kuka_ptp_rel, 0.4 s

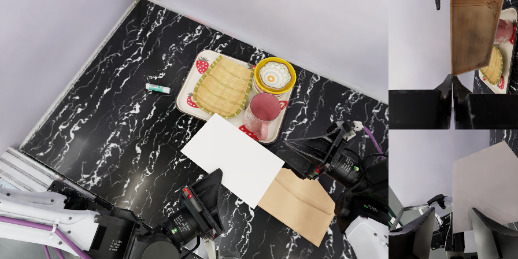R joints 2 104 57 34 -76 89, 363 -116 234, 19 98 -4, -18 -1 -98, 50. L joints -77 78 46 16 -49 73, 228 -10 258, 88 -45 -17, -19 0 -98, 1. Camera 148 1 766, 28 15 -95, 47 -88 0

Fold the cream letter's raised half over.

R: PTP_REL {A1 0.97, A2 -5.19, A3 -5.36, A4 0.90, A5 1.08, A6 0.88}
R: GRIP(49.8)
L: PTP_REL {A1 0.00, A2 0.00, A3 0.00, A4 0.00, A5 0.26, A6 0.00}
L: GRIP(0.0)
